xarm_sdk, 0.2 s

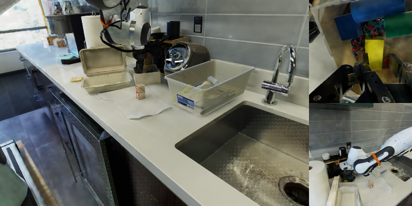R 696 332 28, 13 26 -96, -75 -61 -27, 38. Camera 77 -441 370, 60 65 -46, 72 -70 -5
arm.set_servo_cartesian([696.2, 332.2, 28.4, -164.3, 6.7, -48.9])
arm.set_gripper_position(373)

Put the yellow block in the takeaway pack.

arm.set_servo_cartesian([702.7, 340.0, 20.1, -163.6, 5.7, -48.4])
arm.set_gripper_position(370)
